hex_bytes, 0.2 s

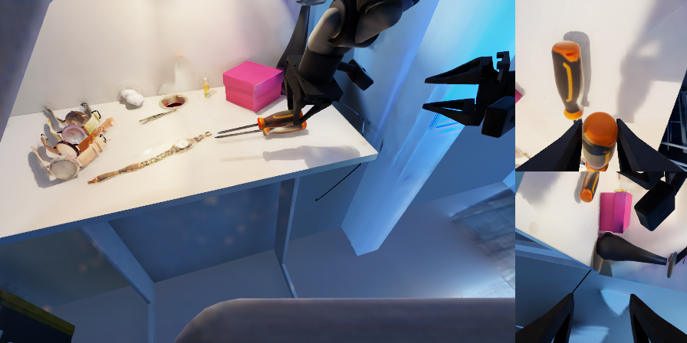R 307 224 412, -79 33 52, -28 -94 19, 44. L 74 272 418, -21 96 16, 26 21 -94, 27. Base. Camera 348, 0 72 70, 100 0 0

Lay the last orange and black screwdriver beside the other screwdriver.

8008008008008008007C58077F27F780B8037FED02800800800
